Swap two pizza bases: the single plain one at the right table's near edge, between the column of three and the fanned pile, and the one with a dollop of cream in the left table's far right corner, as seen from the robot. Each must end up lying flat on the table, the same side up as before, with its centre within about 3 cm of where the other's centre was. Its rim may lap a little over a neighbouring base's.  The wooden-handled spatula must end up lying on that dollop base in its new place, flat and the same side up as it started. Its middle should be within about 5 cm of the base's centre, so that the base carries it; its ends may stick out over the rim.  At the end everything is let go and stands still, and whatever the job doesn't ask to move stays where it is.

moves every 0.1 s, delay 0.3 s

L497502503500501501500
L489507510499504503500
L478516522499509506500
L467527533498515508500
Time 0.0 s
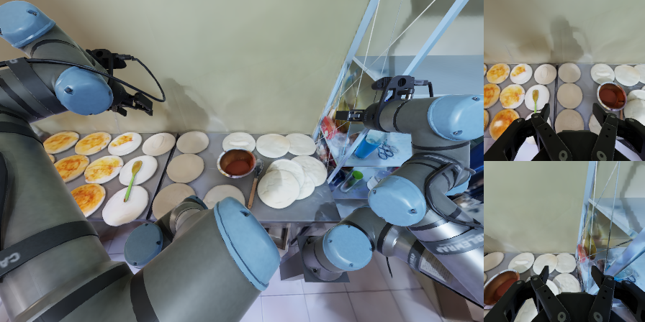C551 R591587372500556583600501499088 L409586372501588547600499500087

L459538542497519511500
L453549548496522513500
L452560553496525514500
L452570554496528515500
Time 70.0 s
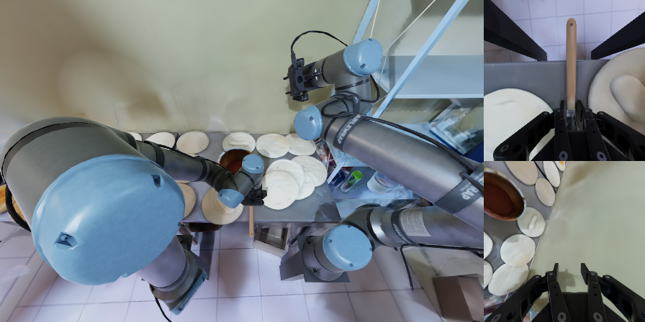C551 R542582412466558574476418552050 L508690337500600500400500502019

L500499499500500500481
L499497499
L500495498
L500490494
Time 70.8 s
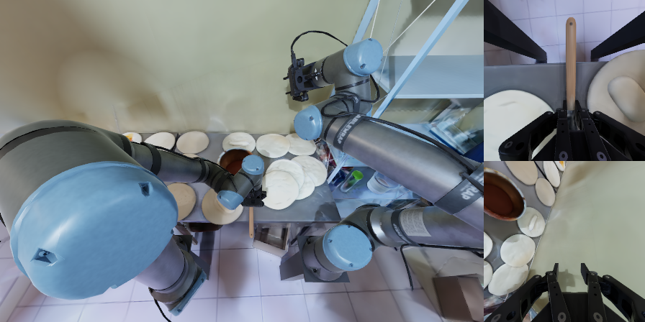C551 R542582412466558574476418552050 L508688335500600501400500502019

L493494485
L494494486500498500490
L492495487500497500490
L490494489500496500490
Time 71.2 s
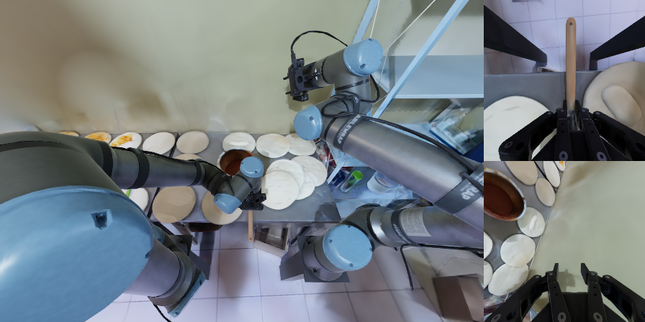C551 R542582412466558574476418552050 L507685331500600501400500502019

L488494490500496500490
L488494490500496500490
L489496492500497500490
L488496495500495500490
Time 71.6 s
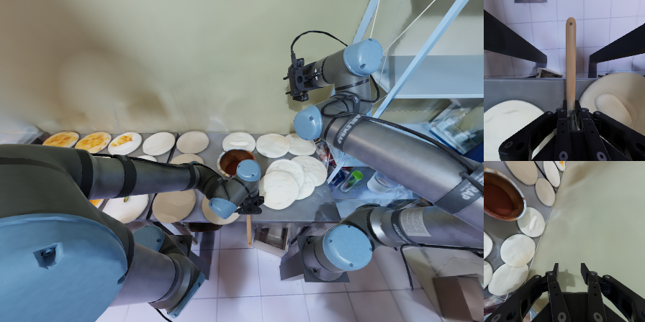C551 R542582412466558574476418552050 L503683326500600501400500498019

L486497499500493500490
L483496500500490500490
L483497500500490500490
L484496500500491500490
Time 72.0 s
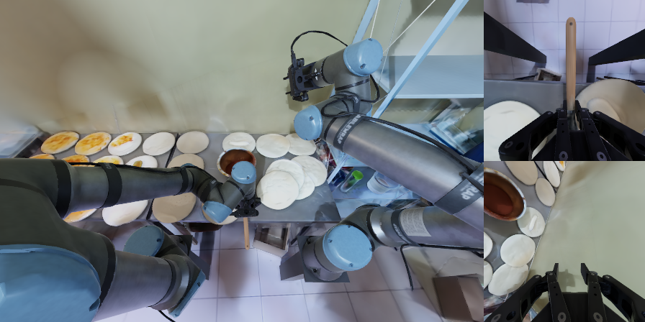C551 R542582412466558574476418552050 L499681323500600501400500492019

L484497500500492500490
L484497501500492500490
L485498501500492500490
L486497502500493500490
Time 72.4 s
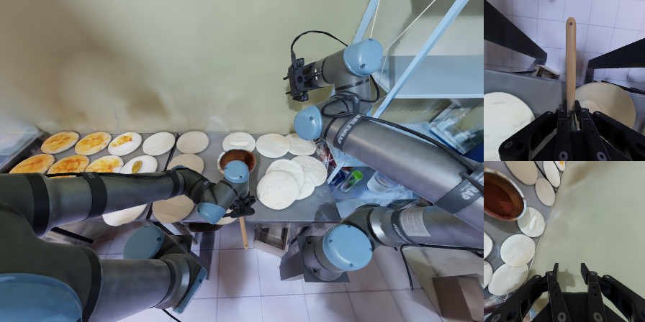C551 R542582412466558574476418552050 L494680323500600501402501481019

L488498501500494500490
L488498501500494500490
L491499500500495500490
L492498501500495500490
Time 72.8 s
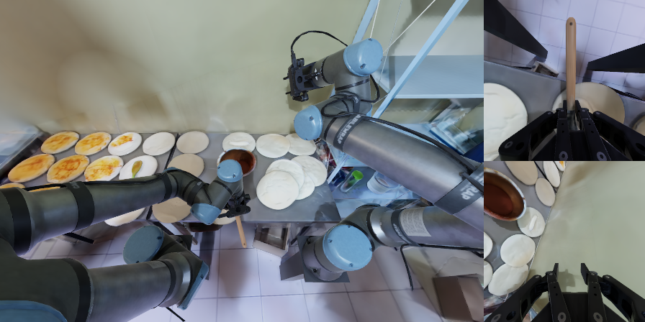C551 R542582412466558574476418552050 L488679324501600501404501472019

L493499501500496501490
L492499501500496501490
L492499500500497500490
L493499500500497500490
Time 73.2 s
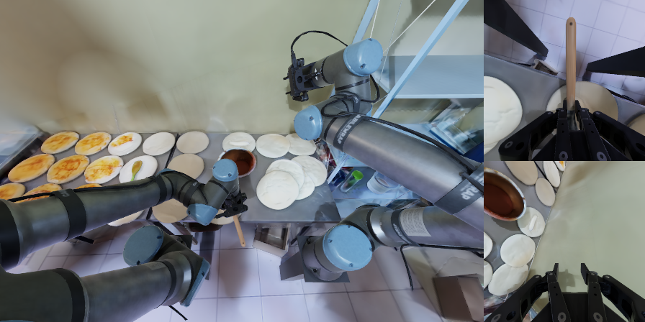C551 R542582412466558574476418552050 L486679324500600501406501466019

L494499500500497500490
L495499500500497500490
L495499501
L496499500500498500490
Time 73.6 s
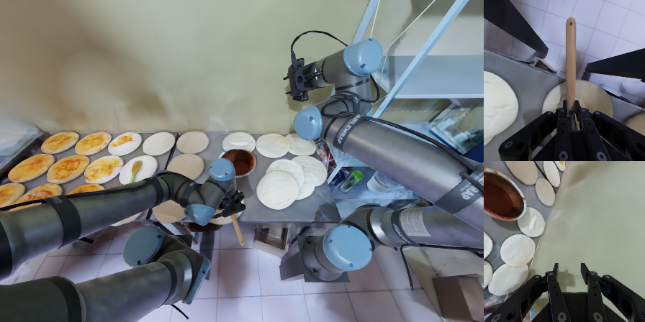C551 R542582412466558574476418552050 L483678324500600501407500463019

L496500500500498500490
L496499500
L496500501500498500490
L497499500
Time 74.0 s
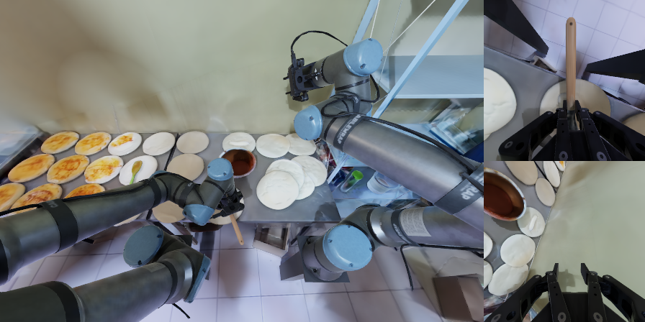C551 R542582412466558574476418552050 L482678324500600501408501461019

L497500500500498500490
L497500500
L497500500500498500490
L497499500
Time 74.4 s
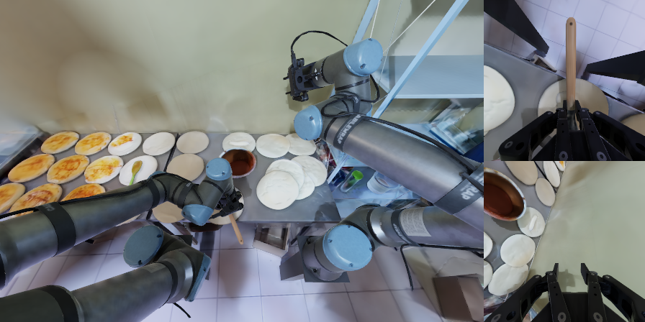C551 R542582412466558574476418552050 L481678324500600501409501459019

L497499500499498500490
L497500500
L497500501500498500490
L498499501
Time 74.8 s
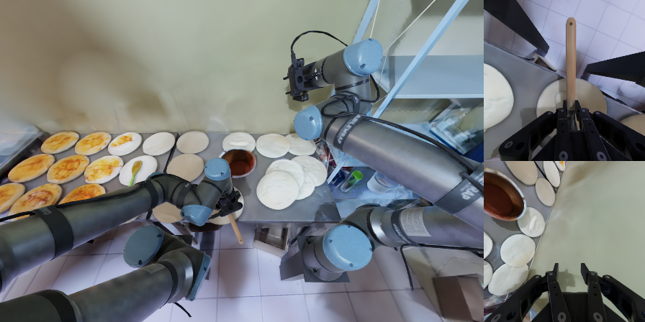C551 R542582412466558574476418552050 L480678324500600501410501457019

hold
hold
hold
hold
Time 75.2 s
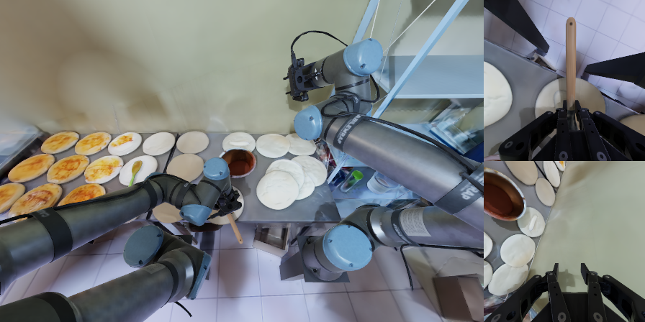C551 R542582412466558574476418552050 L479677324500600501410501456019

L492507507499497500490
L476520521499493500490
L461532532499490500490
L462530527499491500490
L479516514500495500490
L494504504
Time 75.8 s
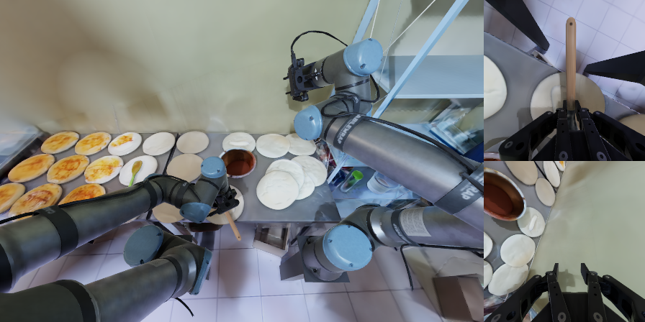C551 R542582412466558574476418552050 L474681329500600500413500451019

hold
hold
hold
L500500500500500500520
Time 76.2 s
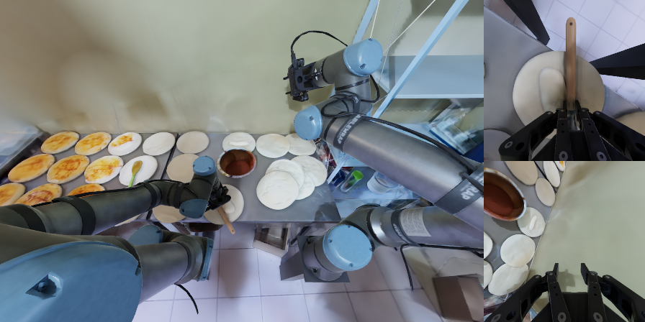C551 R542582412466558574476418552050 L466687334500600500416500446019

L500500500500500500520
L500499500500500500520
L500498500500500500510
L500495500
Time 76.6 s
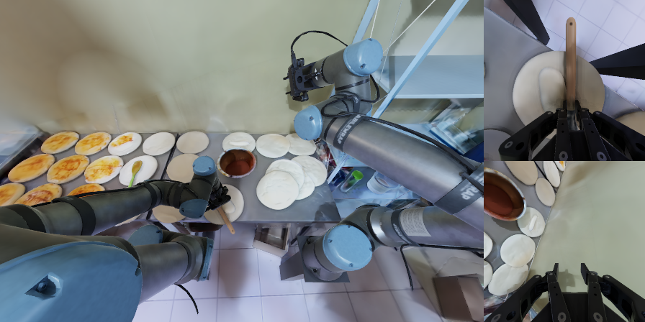C551 R542582412466558574476418552050 L466687334500600500416500446024

L500492501
L500472502
L500454502
L497441510
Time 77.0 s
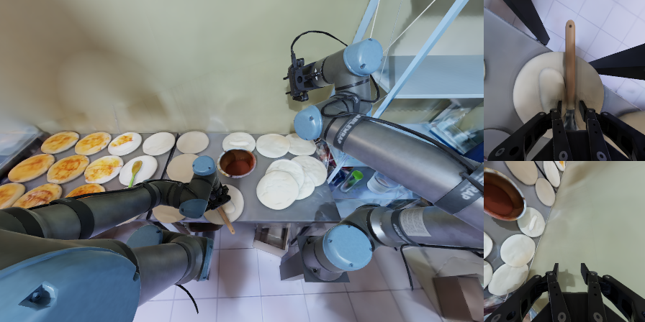C551 R542582412466558574476418552050 L466686333500600500416500446039

L495444516
L492446524
L492447525
L491448527
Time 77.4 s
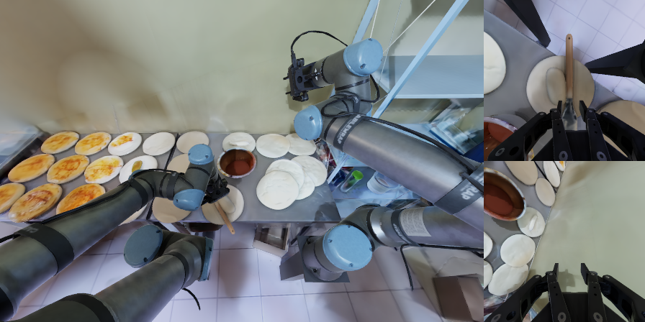C551 R542582412466558574476418552050 L465669336500600500416500446039

L491448527
L494466518
L497485508
hold
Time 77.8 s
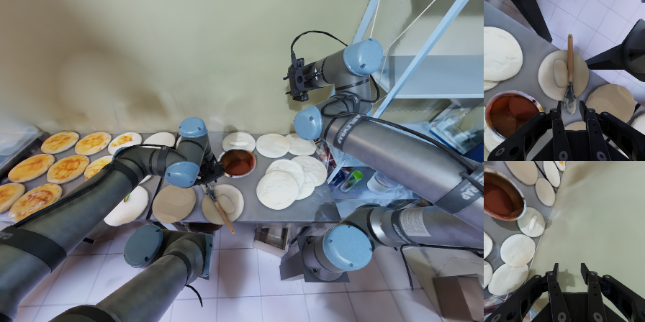C551 R542582412466558574476418552050 L462650345500600500416500446039

hold
hold
hold
hold
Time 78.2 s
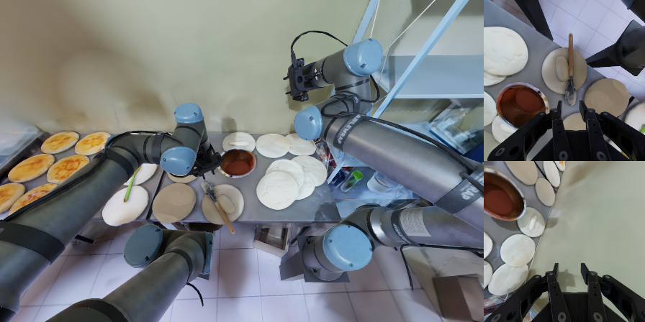C551 R542582412466558574476418552050 L461646347500600500416500446039

hold
hold
hold
hold
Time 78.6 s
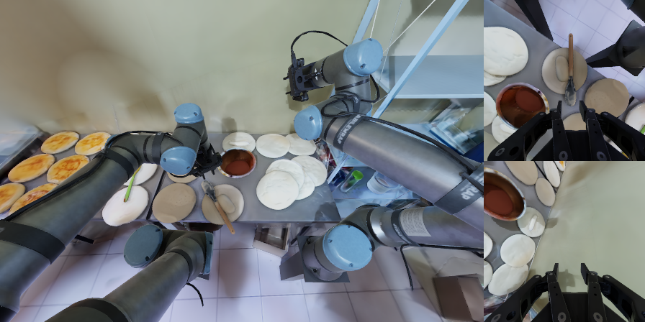C551 R542582412466558574476418552050 L462646347500600500416500446039

hold
hold
hold
hold
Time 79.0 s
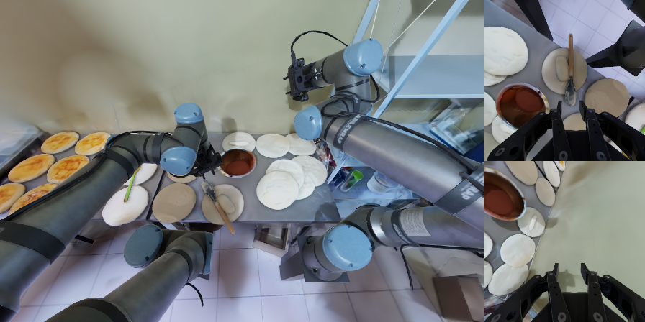C551 R542582412466558574476418552050 L462646347500600500416500446039

done
